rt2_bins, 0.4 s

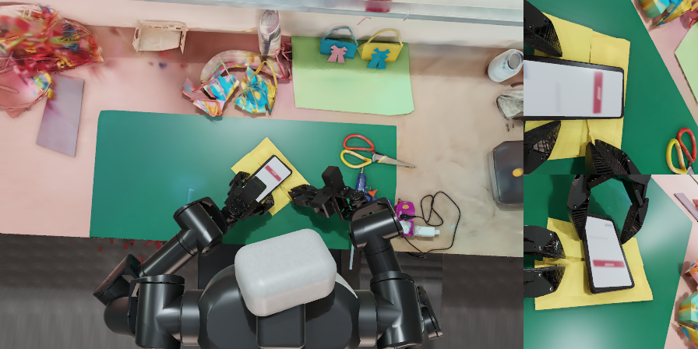R 253 -64 21, 20 69 -70, 66 -62 -42, 9. L 278 34 7, 43 -40 -81, -69 -73 0, 87. Camera 218 31 1486, 6 0 -100, 0 -100 0

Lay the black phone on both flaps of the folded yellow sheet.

0 135 122 149 128 127 128 163 128 128 133 128 128 128 0
